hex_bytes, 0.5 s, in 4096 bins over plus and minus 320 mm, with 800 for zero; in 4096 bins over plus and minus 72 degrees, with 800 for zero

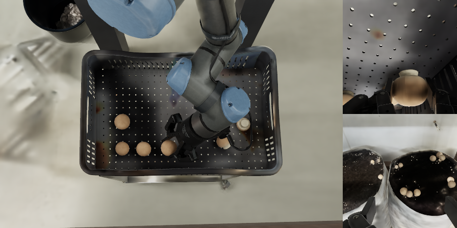R 298 520 1004, -4 54 84, 100 1 4, 88. L -22 1198 129, -51 83 -24, 39 -3 -92, 44. Camera 1892, -1 98 19, 100 1 0

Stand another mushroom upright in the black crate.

80080080080080080000082F7FD8687D76C5771F44
